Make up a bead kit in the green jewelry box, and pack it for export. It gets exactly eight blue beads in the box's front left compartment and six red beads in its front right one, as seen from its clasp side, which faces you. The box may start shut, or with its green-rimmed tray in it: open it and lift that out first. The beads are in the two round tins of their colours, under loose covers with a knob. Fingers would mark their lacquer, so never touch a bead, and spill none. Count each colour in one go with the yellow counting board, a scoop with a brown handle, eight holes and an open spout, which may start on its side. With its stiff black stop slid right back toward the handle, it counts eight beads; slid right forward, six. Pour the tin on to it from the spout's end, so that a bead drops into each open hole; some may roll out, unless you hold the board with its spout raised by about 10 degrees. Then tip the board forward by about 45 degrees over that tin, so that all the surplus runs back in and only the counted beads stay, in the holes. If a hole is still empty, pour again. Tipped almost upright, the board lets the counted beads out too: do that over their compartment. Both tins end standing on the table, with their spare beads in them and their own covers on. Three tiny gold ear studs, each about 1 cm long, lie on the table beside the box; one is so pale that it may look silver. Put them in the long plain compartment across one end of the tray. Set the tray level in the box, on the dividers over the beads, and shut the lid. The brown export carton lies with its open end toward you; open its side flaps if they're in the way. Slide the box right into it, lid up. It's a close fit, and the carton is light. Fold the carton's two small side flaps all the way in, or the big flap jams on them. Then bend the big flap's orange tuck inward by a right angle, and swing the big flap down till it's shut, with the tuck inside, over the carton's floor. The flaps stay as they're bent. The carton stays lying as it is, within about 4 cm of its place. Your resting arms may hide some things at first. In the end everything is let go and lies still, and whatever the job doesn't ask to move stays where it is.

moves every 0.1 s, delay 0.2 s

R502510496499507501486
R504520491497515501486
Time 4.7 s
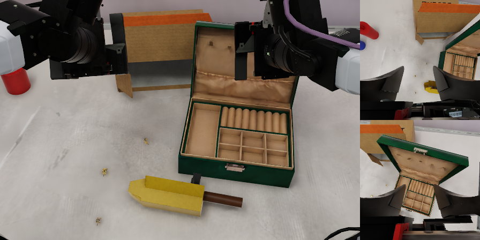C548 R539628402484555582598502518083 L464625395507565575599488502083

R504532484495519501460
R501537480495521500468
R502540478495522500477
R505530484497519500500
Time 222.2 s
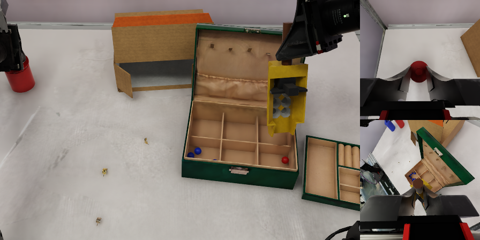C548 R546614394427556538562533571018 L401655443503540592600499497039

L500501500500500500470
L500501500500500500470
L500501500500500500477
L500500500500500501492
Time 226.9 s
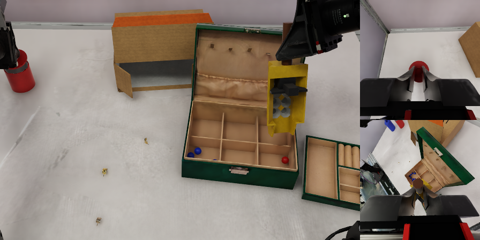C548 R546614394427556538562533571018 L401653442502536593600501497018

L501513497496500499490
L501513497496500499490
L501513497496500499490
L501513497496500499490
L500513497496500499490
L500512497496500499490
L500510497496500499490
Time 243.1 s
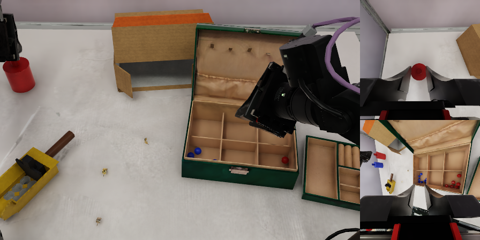C548 R533635375468561573586551495028 L402647441503540592600500497040

R547520488498504485500
R546524484496502485500
R550529480494501484500
R541526480494499487500
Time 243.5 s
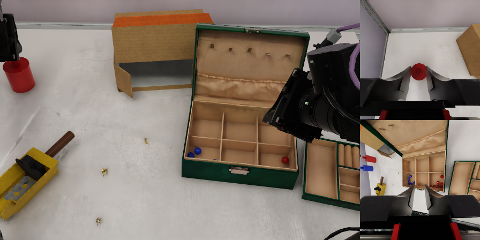C548 R548637374480562576592540492028 L402647441503540592600500497040

R539524482495496487500
R539523485497494487500
R537523486497494488500
R539521489499495487500
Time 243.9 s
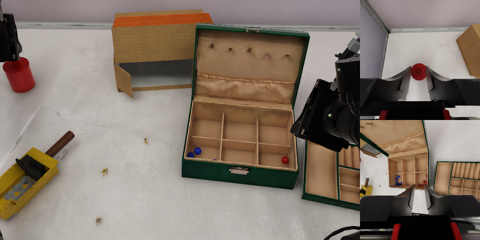C548 R561641371489563577595528491028 L402647441503540592600500497040

R538517494501496487500
R542517497503498486500
R530512499503498490500
R526511501503498491500
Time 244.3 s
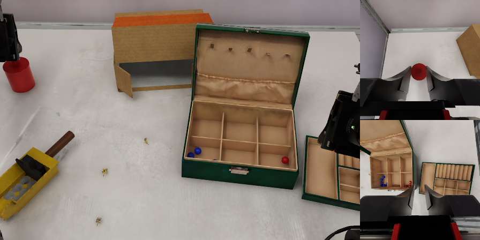C548 R575646369499564577598516489028 L402647441503540592600500497040

R525510501503498491500
R532514500502500491500
R537517499501502490500
R532520500501502492500
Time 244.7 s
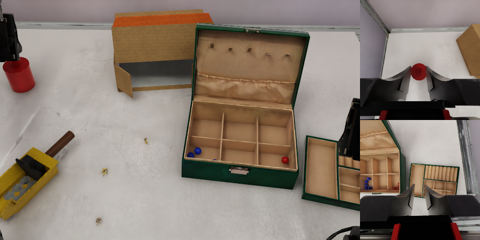C548 R582648369504563578599507488028 L402647441503540592600500497040

R525523501501502494500
R519523500501503497500
R515519501502503498500
R510510502503502499500
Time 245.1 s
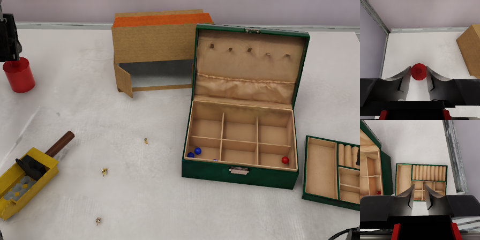C548 R593655368514564576598499483028 L402647441503540592600500497040

R505509500502502500500
R502510498500502502500
R500513495499503503500
R500514493498504503500
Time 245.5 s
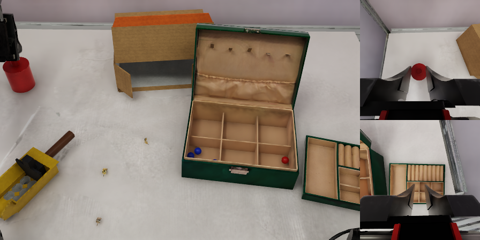C548 R595658369516563576598497481028 L402647441503540592600500497040

R500515493498504503500
R501514493498505504500
R501514493498506504500
R501511494498505504500
